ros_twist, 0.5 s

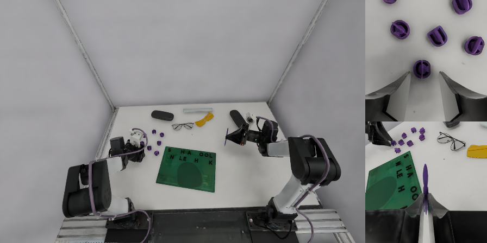R 365 -166 133, 38 92 -9, 86 -38 -33, 6. L 322 316 33, 71 -28 -65, -36 -93 1, 45. Camera -115 52 825, 64 3 -76, 1 -100 -3

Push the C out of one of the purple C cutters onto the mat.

right_twist: {linear: {x: 0.000, y: 0.000, z: 0.000}, angular: {x: 0.00, y: 0.00, z: 0.00}}
right_gripper: {position: 0.000}
left_twist: {linear: {x: -0.004, y: 0.000, z: -0.003}, angular: {x: 0.00, y: 0.01, z: 0.00}}
left_gripper: {position: 0.000}
